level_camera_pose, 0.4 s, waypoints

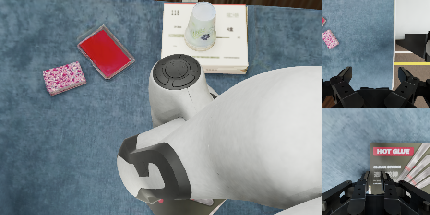R 35 822 268, 4 100 -5, 64 -6 -77, 22. L -299 525 203, 0 100 3, -13 3 -99, 85. Camera 845, 0 91 42, 100 0 0
R509706317504600495564494423022 L425631301500600503487503401085

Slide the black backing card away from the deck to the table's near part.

R509704310505600494563493422022
